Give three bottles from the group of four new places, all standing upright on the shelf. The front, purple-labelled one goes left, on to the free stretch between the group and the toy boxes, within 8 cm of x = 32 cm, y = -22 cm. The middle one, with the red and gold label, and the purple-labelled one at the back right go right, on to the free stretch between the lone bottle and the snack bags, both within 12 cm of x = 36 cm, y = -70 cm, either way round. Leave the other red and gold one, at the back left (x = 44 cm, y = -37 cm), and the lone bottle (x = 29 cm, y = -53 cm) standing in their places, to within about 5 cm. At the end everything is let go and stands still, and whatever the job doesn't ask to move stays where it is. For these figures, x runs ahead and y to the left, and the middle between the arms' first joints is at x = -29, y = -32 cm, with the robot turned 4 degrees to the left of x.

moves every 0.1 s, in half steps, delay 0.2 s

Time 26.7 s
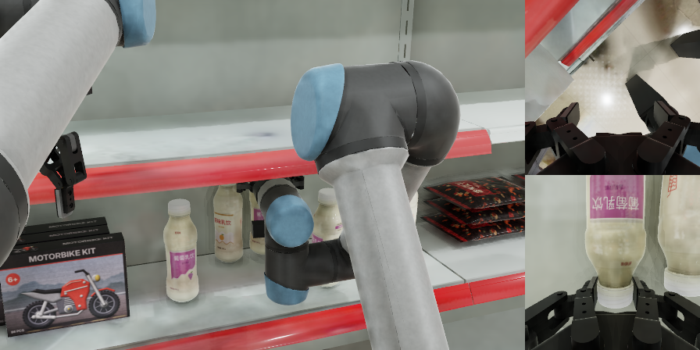C518 R496601569485502599401500485037 L426573437501600499593499464085

hold
R502500488
R504500476
R503500448
R500500427
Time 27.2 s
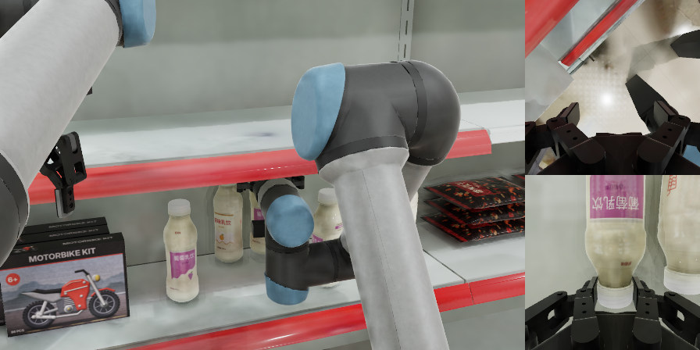C518 R497601568485502599401500485037 L426573437501600499593499464085

R497500398
R493500385
R506500371
R519500367
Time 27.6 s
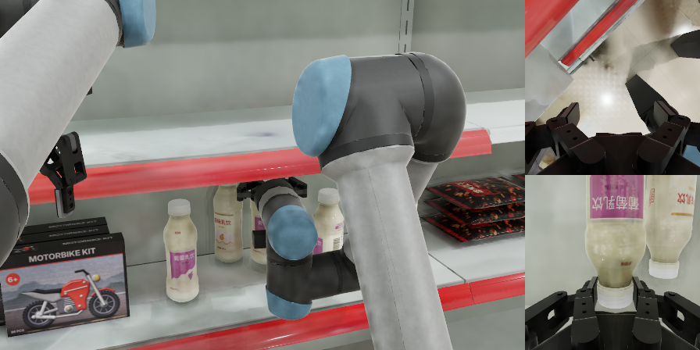C518 R497601554485502599401501485037 L426573437501600499593499464085

R550500377
R568500390
R600502416
R615502433
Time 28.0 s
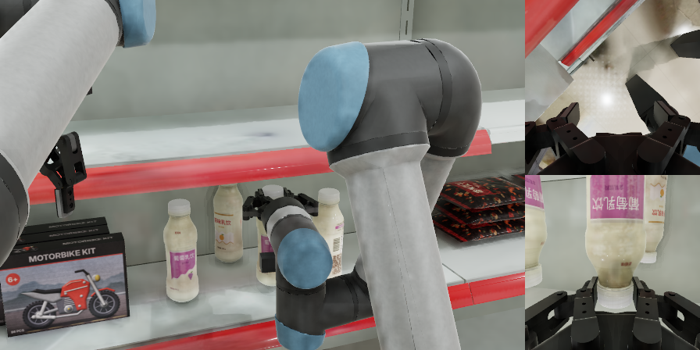C518 R502601531485502599401501485037 L426573437501600499593499464085

R632500462
R634500478
R632500513500502500490
R624502536
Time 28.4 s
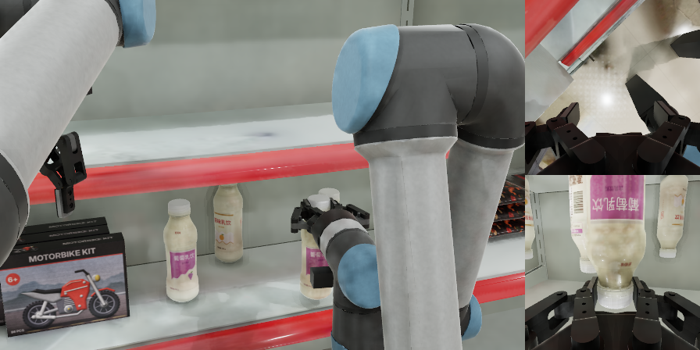C518 R524601520485502599401500485037 L426573437501600499593499464085

R612502570
R602502589
R584504604
R571506608
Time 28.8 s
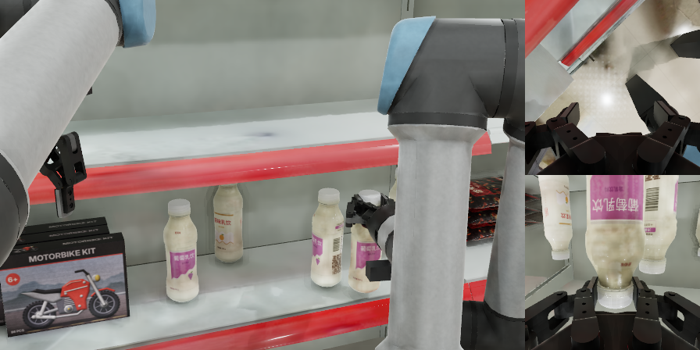C518 R546601528486501599401500486037 L426573437501600499593499464085

R546510597
R532510587498502500490
R516514562
R510516548
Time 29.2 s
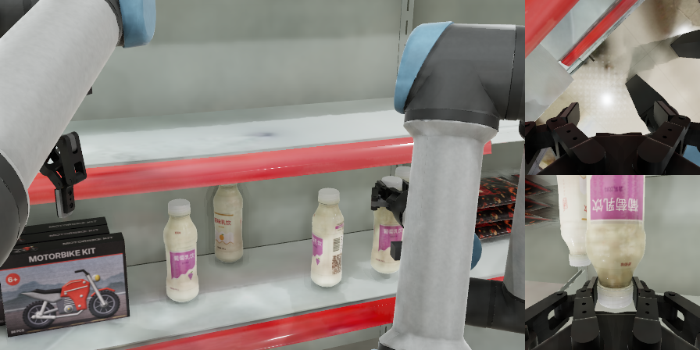C518 R558601546486501599401500486037 L426573437501600499593499464085

R503520527
R501522516
R499522506
R499518504
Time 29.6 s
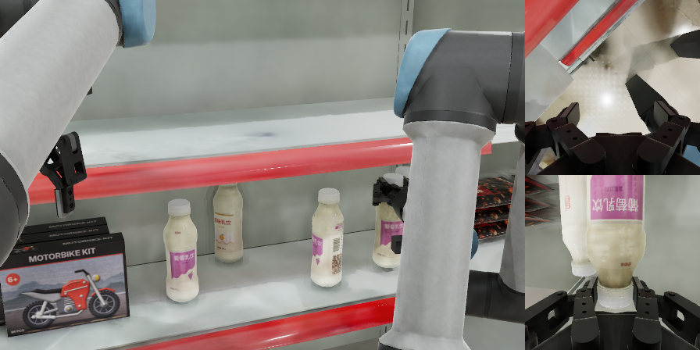C518 R560603554487501599401500487037 L426573437501600499593499464085

R500512502
R498508500
R498506500
R500506500
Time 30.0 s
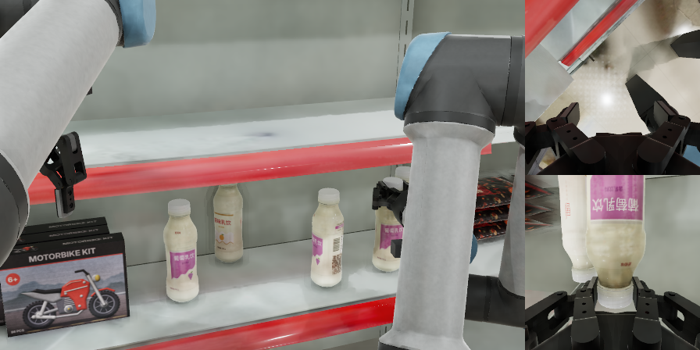C518 R560605555487501599401500487037 L426573437501600499593499464085

R500506500
R500504500
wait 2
R500502500500500500531
R500502500500500500531
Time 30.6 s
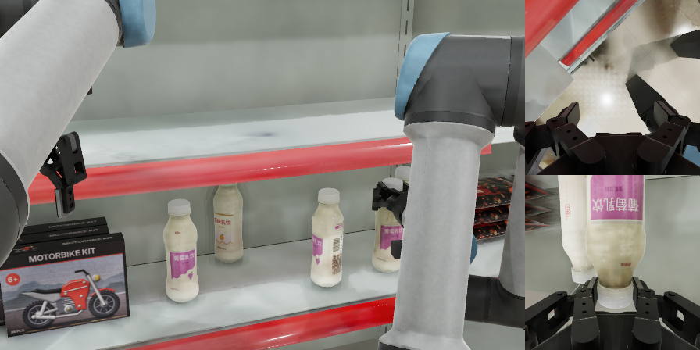C518 R560605555487502599401500487037 L426573437501600499593499464085

R500502498500500500531
R500502498500500500524
R502500486500500500515
R504500474
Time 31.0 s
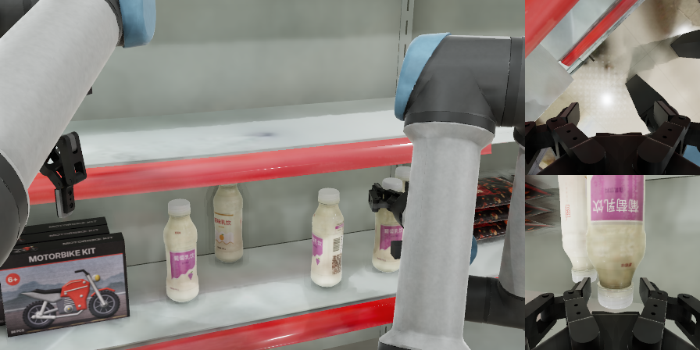C518 R560605554486502599401500486067 L426573437501600499593499464085

R508498441500500500510
R510496419500500500507
R513492411500500500512
R512492421502500500505
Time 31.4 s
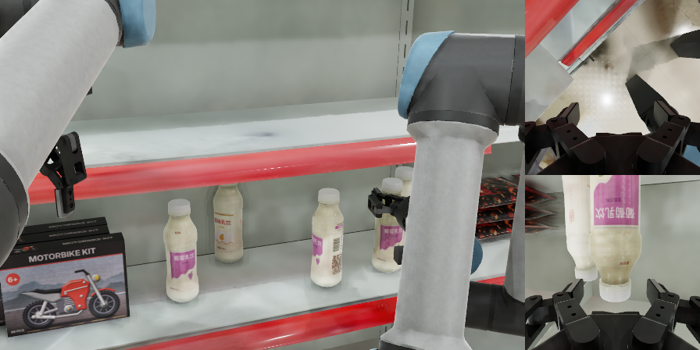C518 R561606548486502599401500486075 L426573437501600499593499464085

R510492445502500500507
R504494462
R503494484
R501496492
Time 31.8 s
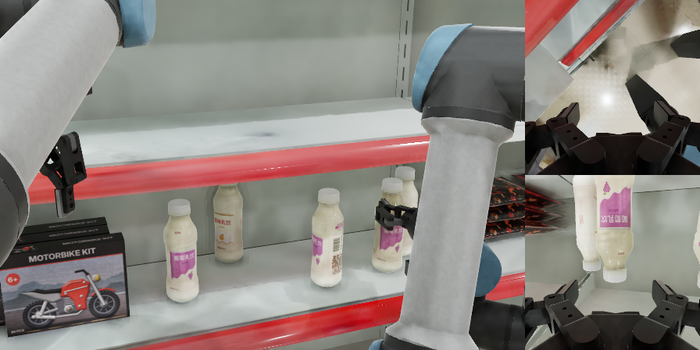C518 R563605535486502599401500486084 L426573437501600499593499464085

R500496500
R500496500
hold
hold
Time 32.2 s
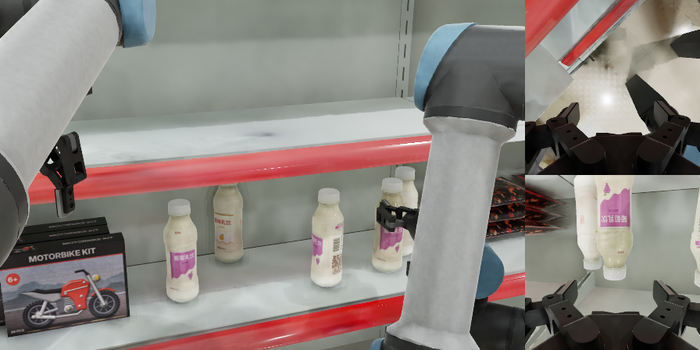C518 R563605533486502599401500486085 L426573437501600499593499464085

hold
hold
hold
hold
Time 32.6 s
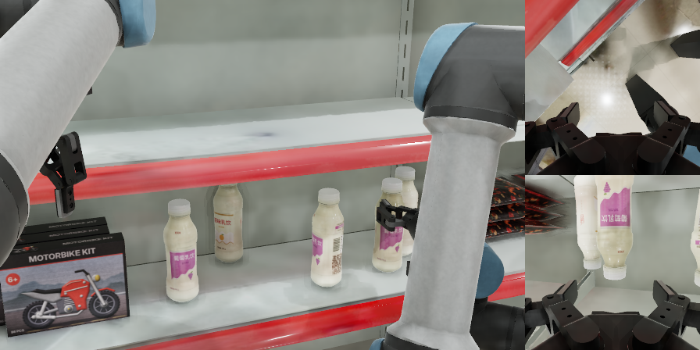C518 R563605533486502599401500486085 L426573437501600499593499464085

hold
hold
hold
hold
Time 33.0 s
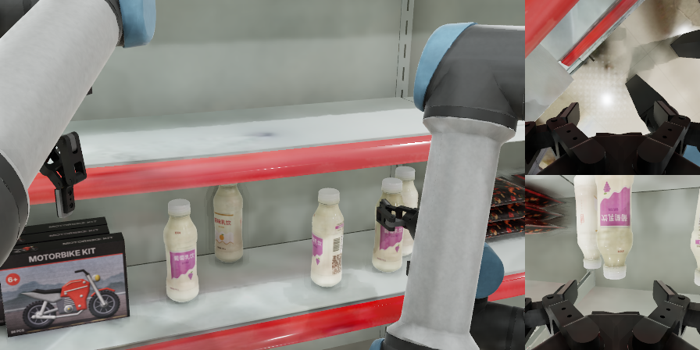C518 R563605533486502599401500486085 L426573437501600499593499464085

hold
hold
hold
hold
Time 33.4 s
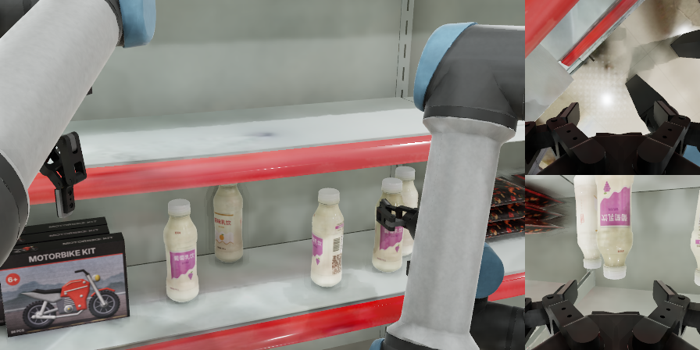C518 R563605533486502599401500486085 L426573437501600499593499464085

done
